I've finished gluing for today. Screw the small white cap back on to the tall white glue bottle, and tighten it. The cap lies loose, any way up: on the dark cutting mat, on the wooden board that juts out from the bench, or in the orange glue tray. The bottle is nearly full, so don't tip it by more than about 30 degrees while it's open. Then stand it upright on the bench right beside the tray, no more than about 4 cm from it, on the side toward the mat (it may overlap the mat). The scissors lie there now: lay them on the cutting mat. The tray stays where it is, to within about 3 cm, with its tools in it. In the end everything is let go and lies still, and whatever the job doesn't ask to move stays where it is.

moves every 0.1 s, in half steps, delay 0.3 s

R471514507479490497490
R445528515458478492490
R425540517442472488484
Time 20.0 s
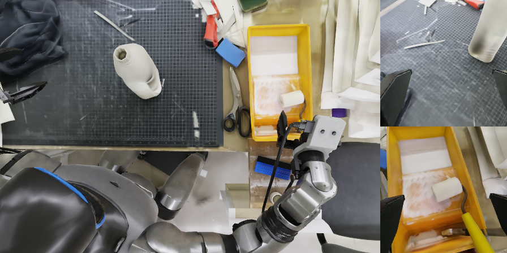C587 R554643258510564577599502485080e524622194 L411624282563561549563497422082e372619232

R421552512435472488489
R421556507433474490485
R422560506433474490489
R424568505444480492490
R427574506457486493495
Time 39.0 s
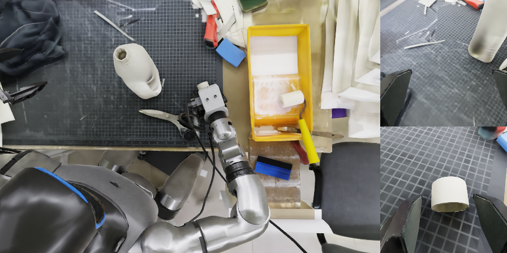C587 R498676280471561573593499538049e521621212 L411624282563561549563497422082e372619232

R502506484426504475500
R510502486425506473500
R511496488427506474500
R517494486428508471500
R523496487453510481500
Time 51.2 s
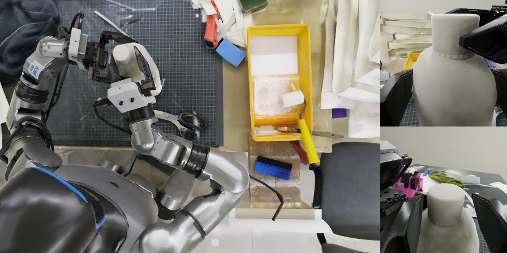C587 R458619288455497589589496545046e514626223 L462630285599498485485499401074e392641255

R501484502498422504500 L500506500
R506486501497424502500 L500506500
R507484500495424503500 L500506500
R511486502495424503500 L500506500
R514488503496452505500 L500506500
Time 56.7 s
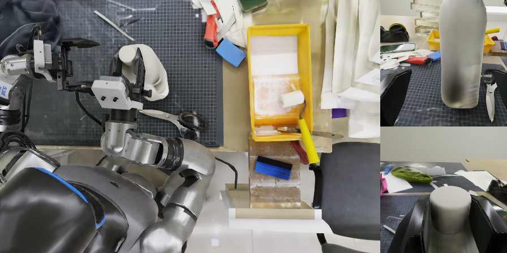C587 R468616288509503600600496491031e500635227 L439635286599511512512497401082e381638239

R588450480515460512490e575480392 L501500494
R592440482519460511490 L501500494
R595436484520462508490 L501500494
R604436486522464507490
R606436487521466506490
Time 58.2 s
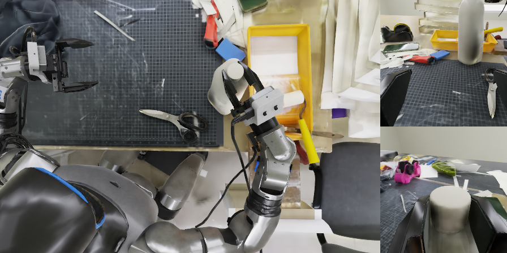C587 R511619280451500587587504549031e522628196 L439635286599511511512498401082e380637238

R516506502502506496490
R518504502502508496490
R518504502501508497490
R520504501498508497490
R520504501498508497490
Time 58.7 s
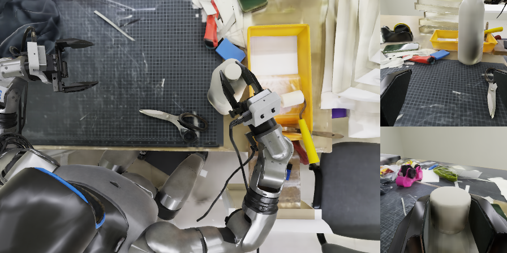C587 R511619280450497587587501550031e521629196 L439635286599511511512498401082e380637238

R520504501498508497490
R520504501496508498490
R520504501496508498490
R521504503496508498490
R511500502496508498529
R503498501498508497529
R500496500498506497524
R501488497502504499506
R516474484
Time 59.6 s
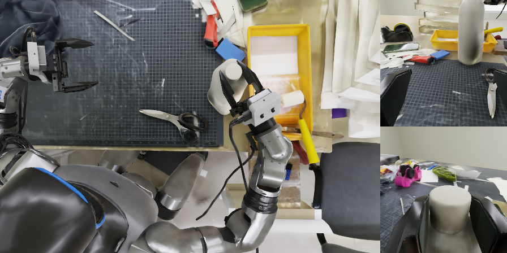C587 R511621280452499588588502548056e521629196 L439635286599511511512498401082e380637238

R528464469
R545452460506500498511
R553448457506498498511
R565452457504498499518
R569452456504498499513
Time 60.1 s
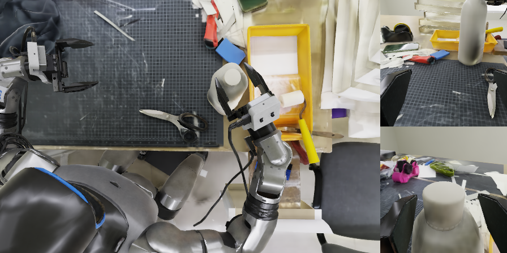C587 R513619276453501588588502547063e522627193 L439635286599511511512498401082e380637238

R548462471506500501507
R528468484507502500500
R510474493507500500500
R509478496506502498500
R511478498506502498500
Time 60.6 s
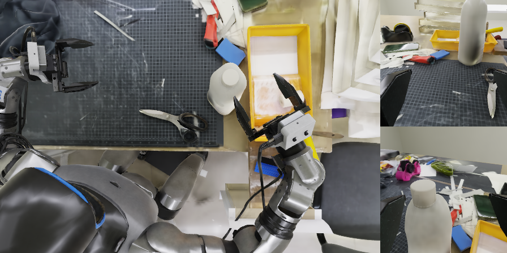C587 R522615269450501587587502550080e524622190 L439635286599511511512498401082e380637238

R509478496506502498500
R508480497504502499500
R503488498
R502494499
hold
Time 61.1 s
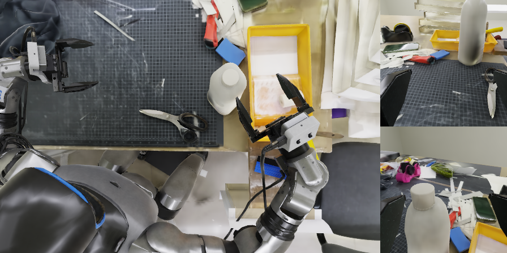C587 R523613269451500587587501549080e524622190 L439635286599511511512498401082e380637238

hold
hold
hold
hold
hold
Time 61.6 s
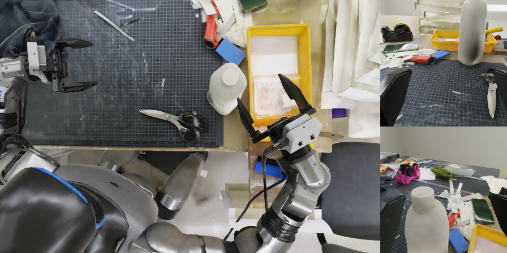C587 R523612269451500587587501549080e524621190 L439635286599511511512498401082e380637238

hold
hold
hold
hold
hold
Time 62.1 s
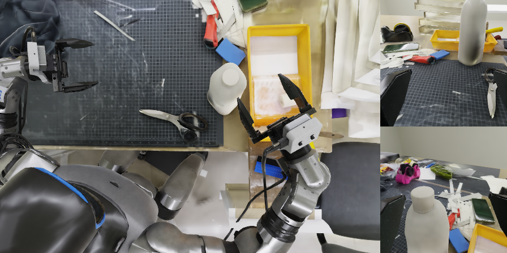C587 R523612269451500587587501549080e524621190 L439635286599511511512498401082e380637238

hold
hold
hold
hold
hold
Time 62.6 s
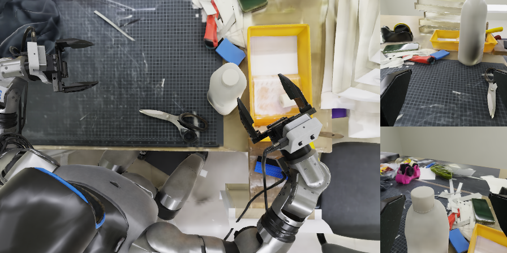C587 R523612269451500587587501549080e524621190 L439635286599511511512498401082e380637238

done
